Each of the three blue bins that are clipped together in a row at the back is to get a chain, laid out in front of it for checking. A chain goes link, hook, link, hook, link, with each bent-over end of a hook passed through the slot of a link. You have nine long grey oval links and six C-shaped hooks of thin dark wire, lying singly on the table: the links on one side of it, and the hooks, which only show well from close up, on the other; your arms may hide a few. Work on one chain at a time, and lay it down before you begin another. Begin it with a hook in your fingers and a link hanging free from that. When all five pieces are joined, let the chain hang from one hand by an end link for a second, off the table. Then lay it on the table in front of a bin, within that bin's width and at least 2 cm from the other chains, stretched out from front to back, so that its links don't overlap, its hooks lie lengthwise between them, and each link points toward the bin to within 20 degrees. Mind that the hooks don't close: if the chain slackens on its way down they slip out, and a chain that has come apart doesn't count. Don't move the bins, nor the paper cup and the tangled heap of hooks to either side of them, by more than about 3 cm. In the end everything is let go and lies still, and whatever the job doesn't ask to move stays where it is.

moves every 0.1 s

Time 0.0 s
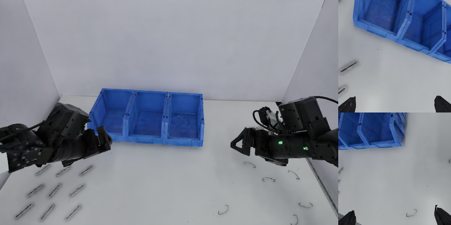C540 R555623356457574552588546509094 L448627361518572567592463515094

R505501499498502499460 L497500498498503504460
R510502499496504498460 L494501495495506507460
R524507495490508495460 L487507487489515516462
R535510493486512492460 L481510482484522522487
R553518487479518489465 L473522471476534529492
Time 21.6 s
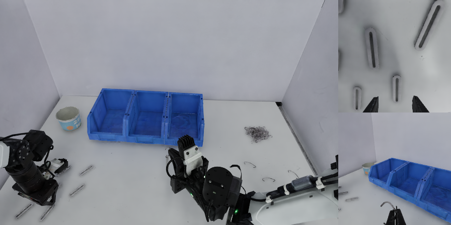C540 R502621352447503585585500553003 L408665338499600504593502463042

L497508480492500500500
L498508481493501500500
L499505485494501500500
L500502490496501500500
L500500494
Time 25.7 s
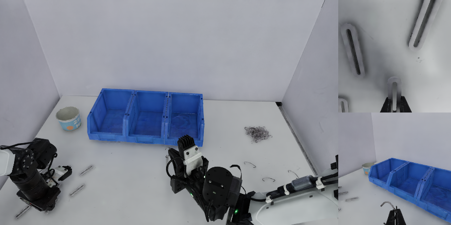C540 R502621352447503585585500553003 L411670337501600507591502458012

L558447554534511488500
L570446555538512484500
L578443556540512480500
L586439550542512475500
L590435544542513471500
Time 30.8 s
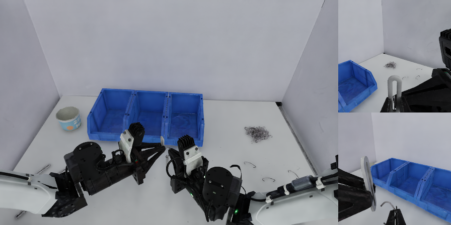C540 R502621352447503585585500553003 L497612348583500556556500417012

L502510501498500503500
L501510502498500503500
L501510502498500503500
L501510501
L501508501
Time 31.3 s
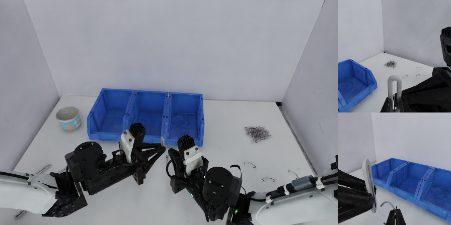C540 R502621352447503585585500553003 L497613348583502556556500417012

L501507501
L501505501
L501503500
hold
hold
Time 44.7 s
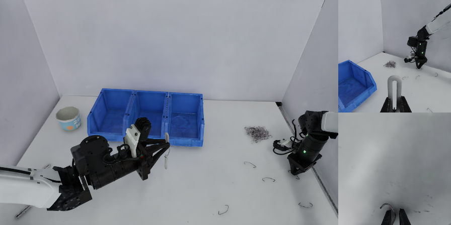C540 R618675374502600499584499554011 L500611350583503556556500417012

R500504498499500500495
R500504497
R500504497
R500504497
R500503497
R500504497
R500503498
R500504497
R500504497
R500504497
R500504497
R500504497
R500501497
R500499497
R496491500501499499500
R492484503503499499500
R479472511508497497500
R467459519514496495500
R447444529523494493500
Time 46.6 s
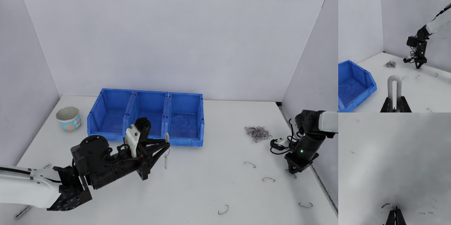C540 R613673375503600502582496557003 L500611350583503556556500417012

R434432539532493492500
R424427541538494494500
R419428540542496497500
R415429532543498502500
R412428526544499506500
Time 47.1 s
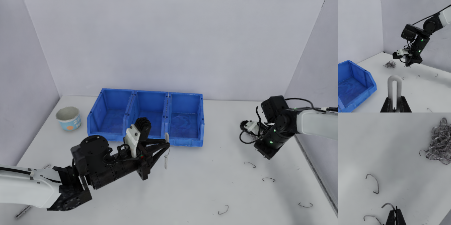C540 R581655384504592540572470562003 L500611350583503556556500417012

R411424516545500513500
R410419508546500518500
R412416495545500525500
R413412487543500531500
R418410475540499537500
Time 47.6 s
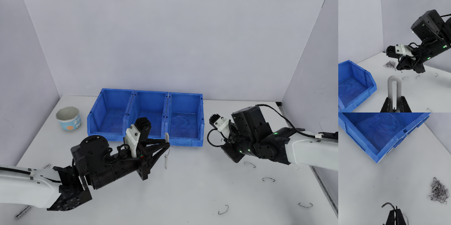C540 R547639378483567572572458555003 L500611350583503556556500417012

R424407466537499542500
R434406455533498547500
R441404448529498551500
R450408451524498550500
R457412456520498549500
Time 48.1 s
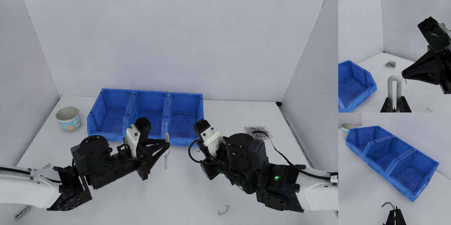C540 R521620358453531583580475555003 L500611350583503556556500417012

R465424472515499542500
R472435483511500536500
R477448498508502527500
R477461507505502520500
R479463510504502516500
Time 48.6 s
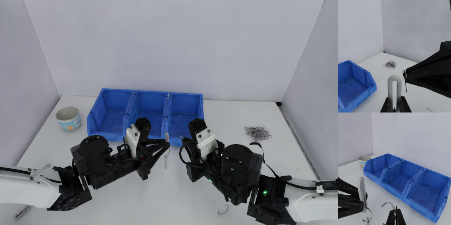C540 R510612354446514583583490555003 L500611350583503556556500417012

R483459509505501516500
R489459505505501515500
R492461503505501514500
R493463500504501512500
R495464500504501512500
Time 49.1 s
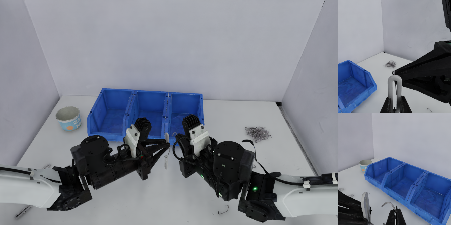C540 R506610355446511583583492555003 L500611350583503556556500417012

R496464500504501512500
R497466500503501511500
R497466499503501511500
R498469499503501510500
R500478499502501508500
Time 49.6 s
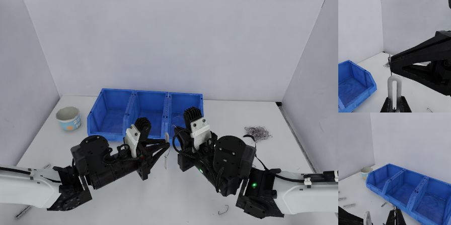C540 R505604356446506584584497554003 L500611350583503556556500417012

R501488498501500504500
R501492497
R501494497
R501495498
R500497499
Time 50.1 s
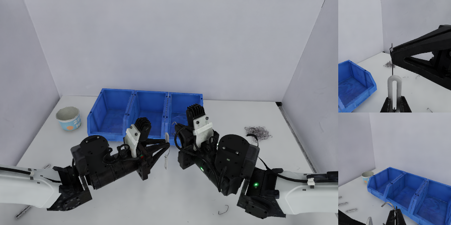C540 R506601356446503584584500554003 L500611350583503556556500417012

hold
R499503500
R500504500
R500504500
R500504500
R500504500
R500504500
R500504500
R500504500
R500503500
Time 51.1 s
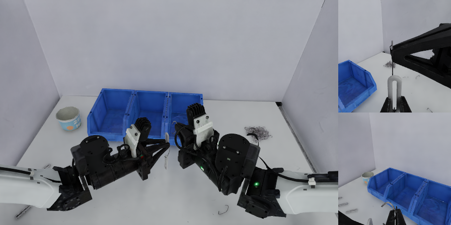C540 R506601356446503584584500554003 L500611350583503556556500417012

R500503500
R499502500
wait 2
R500501500 L501499500
R501501499 L501497500
L503497501
R502501499 L504496503
R502501499 L506496504
R502501499 L508495506
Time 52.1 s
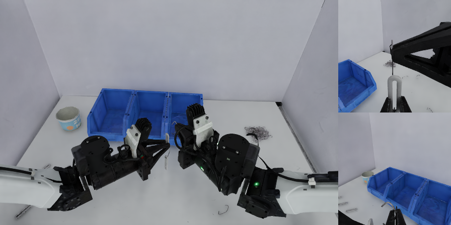C540 R506601356446503584584499554003 L500612350583504556556500417012

R502501499 L508493506
R502501499 L507491506
R502501499 L505491504
R502502499 L504491503
R501503499 L504491502
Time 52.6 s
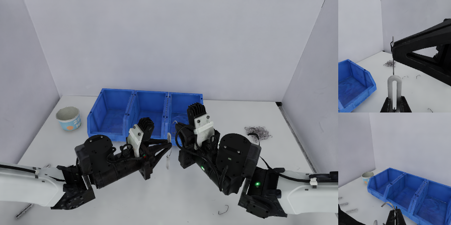C540 R506600356446503584584500554003 L501612351583504556556500417012

R501504500 L504491502
R500503500 L503493502
R500502500 L502497502
hold
L500502500
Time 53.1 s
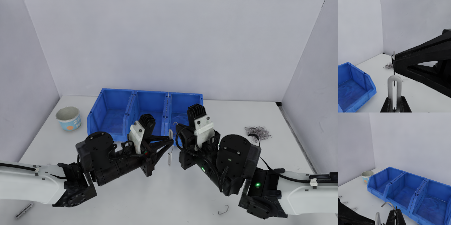C540 R506601356446503584584499554003 L502610352583503556556500417012

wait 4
L500500500
hold
L501500501
L502501502
L503501502
L504500503
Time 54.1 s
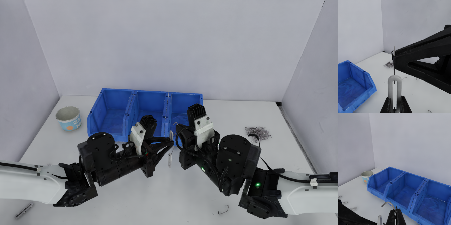C540 R506601356446504584584499554003 L502611352583504556556500417012

L504497502
L503496502
L502496501
L501496501
L501496501
L501496501
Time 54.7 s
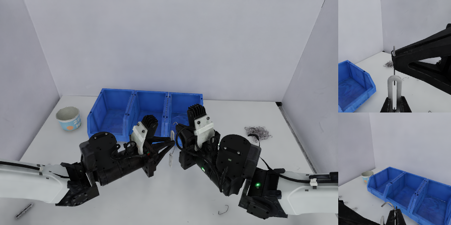C540 R506601356446504584584499554003 L503611352583505556556500417012

L501496501
L501497501
L500497500
L500497500
L500497500
L500498500
hold
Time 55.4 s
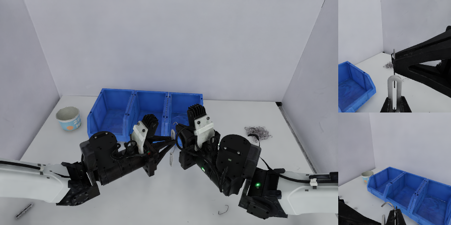C540 R506601356446504584584499554003 L503611352583504556556500417012

hold
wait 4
L500501501
L500502501
L501503501
L503503501
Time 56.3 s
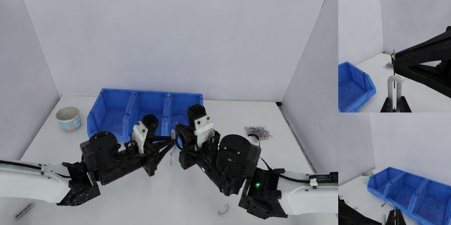C540 R506601356446504584584499554003 L504611353583503556556500417012

L503504501
L502504502
L501504501
L501504501
L500503500
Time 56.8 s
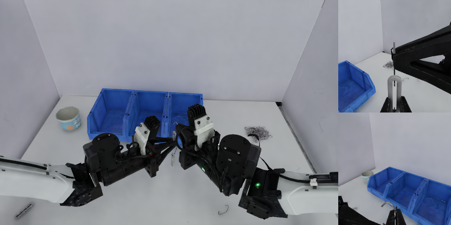C540 R506601356446504584584499554003 L505613353583504556556500417012

L500503500
L499502500
L499502500
L499503500
L499503499
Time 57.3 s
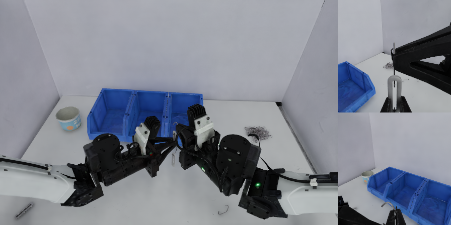C540 R506601356446504584584499554003 L505613353583503556556500417012

L499504499
L499503499
L499504500
L499504500
L499504500
L499504499
L499504499
L499503499
L499503500
L499502500
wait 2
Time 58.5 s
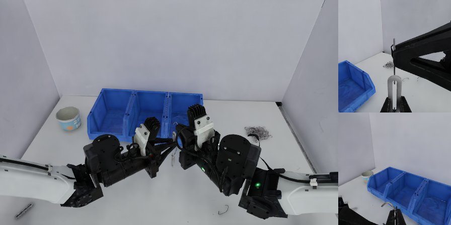C540 R506601356446504584584499554003 L505613353583503556556500417012

hold
hold
L500500499500500500512
L500500499500500500512
L500500500500500500509
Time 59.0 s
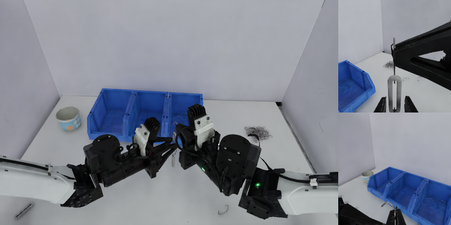C540 R506601356446504584584499554003 L504614353583503556556500417023

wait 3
L498499498
L496499497
L490499494
L485497492
L477494495500498502500
